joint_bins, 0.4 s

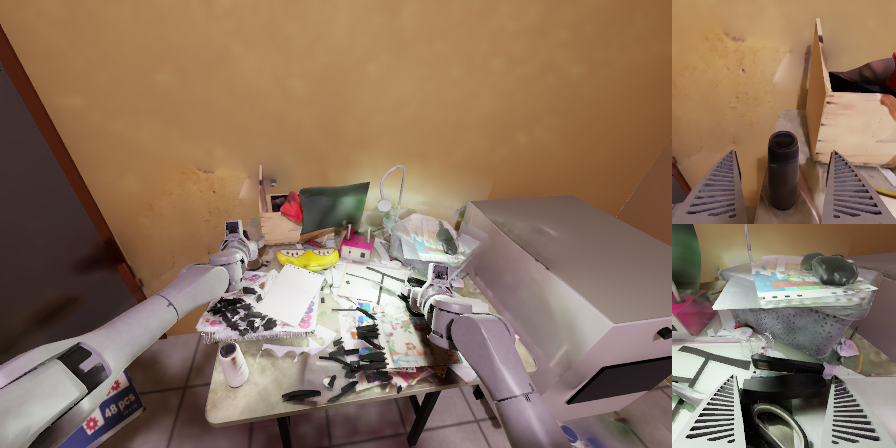R joints -51 -9 -10 -110 31 -48 -37, 638 -232 25, 78 -16 -60, -20 -98 0, 118. L joints 23 37 37 -77 -59 13 35, 788 359 77, 87 23 -43, 25 -97 0, 119. Base. Camera 49 31 648, 83 1 -55, 3 -100 2

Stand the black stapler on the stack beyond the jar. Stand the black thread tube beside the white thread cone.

128 128 128 129 127 129 127 239 128 128 128 128 128 128 128 167 128 128 128
